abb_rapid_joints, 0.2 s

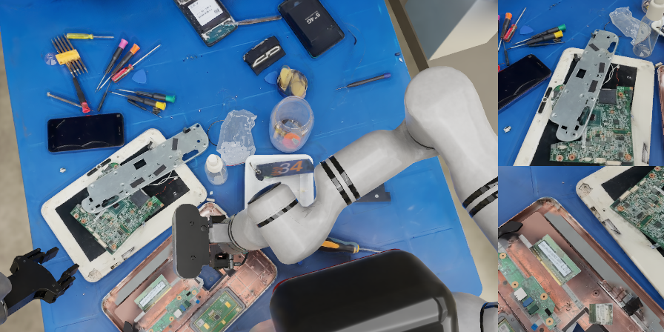R joints 89 107 -151 -91 -113 -60 210, 213 116 73, 7 32 -95, 98 -20 0, 36. L joints 18 -54 94 93 62 61 -104, 247 357 129, 34 -47 -82, -80 -60 1, 40. Camera 129 70 959, 22 -6 -97, -28 -96 0
T_ROB_R: MoveAbsJ [88.8,106.6,-150.8,-91.1,-113.2,-59.9,209.8], vmax, fine, tool0;
T_ROB_R: g_MoveTo 35.7;
T_ROB_L: MoveAbsJ [17.9,-53.8,93.8,92.9,62.3,61.3,-104.3], vmax, fine, tool0;
T_ROB_L: g_MoveTo 40.1;

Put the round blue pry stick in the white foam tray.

T_ROB_R: MoveAbsJ [84.4,97.3,-152.3,-97.4,-108.3,-61.3,203.1], vmax, fine, tool0;
T_ROB_R: g_MoveTo 36.4;
T_ROB_L: g_MoveTo 39.5;
